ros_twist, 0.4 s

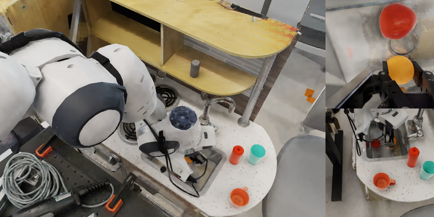R 604 -157 -44, 18 -1 -98, 8 100 1, 39. Camera 189 -356 896, 46 35 -82, 61 -79 0

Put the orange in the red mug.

twist: {linear: {x: 0.002, y: 0.000, z: 0.207}, angular: {x: 0.00, y: 0.00, z: 0.00}}
gripper: {position: 0.000}
